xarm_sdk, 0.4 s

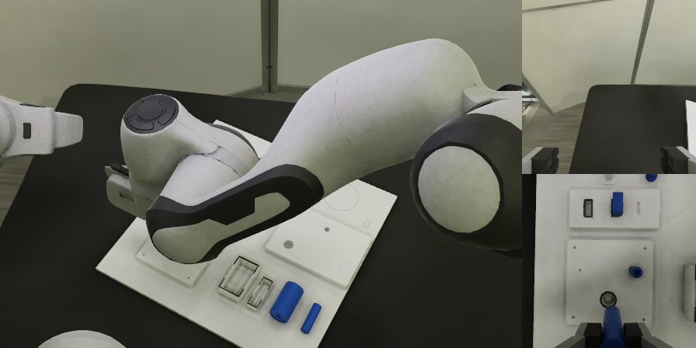R 412 254 88, 1 2 -100, -39 -92 -3, 16. L 518 482 209, 71 0 -71, 0 -100 0, 75. Camera -125 64 955, 61 5 -79, 9 -100 0
right.set_servo_cartesian([411.8, 253.9, 88.2, -178.4, -0.2, -22.9])
right.set_gripper_position(171)
left.set_servo_cartesian([518.2, 481.7, 209.4, 179.9, -45.1, -0.2])
left.set_gripper_position(821)

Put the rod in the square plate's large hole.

right.set_servo_cartesian([415.7, 258.5, 68.6, -179.7, -0.1, -23.9])
right.set_gripper_position(0)
left.set_servo_cartesian([518.3, 481.5, 209.3, 179.9, -45.1, -0.2])
left.set_gripper_position(850)
